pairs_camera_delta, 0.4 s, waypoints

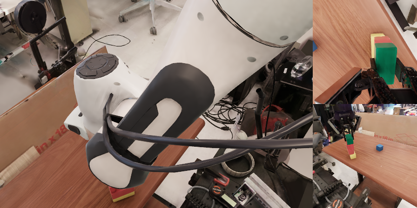R -93 171 704, 0 68 73, 34 69 -64, 29. Camera 741, 0 -68 -73

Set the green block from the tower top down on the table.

position x=+4 y=-18 z=-11 grip=-29
